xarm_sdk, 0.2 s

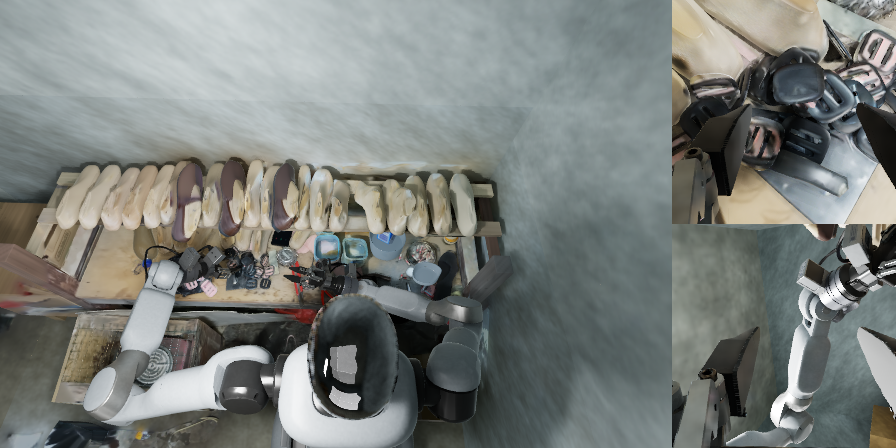R 364 196 204, 7 92 39, -9 39 -91, 61. L 439 423 90, 47 -48 -74, -71 -71 0, 66. Camera -82 22 1340, 49 2 -87, 3 -100 0
right.set_servo_cartesian([363.8, 196.5, 204.2, -67.0, 6.6, -1.9])
right.set_gripper_position(527)
left.set_servo_cartesian([439.4, 423.3, 89.9, 179.8, -42.3, -44.9])
left.set_gripper_position(568)

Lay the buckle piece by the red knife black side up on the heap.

right.set_servo_cartesian([363.6, 196.6, 204.4, -67.0, 6.6, -1.8])
right.set_gripper_position(534)
left.set_servo_cartesian([440.5, 421.1, 92.1, 179.9, -42.7, -45.1])
left.set_gripper_position(574)
